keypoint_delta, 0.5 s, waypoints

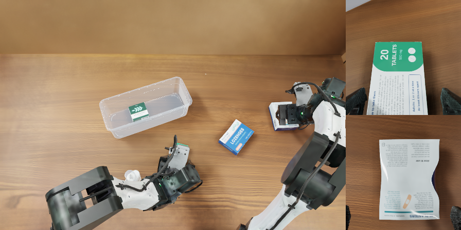R 424 814 430, -3 91 42, 100 1 6, 92. L 30 884 287, 18 63 75, 97 2 -25, 71. Camera 903, 1 88 47, 100 -1 0

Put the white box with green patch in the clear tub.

R500500500495500499504500500 L497502503487502501512502496
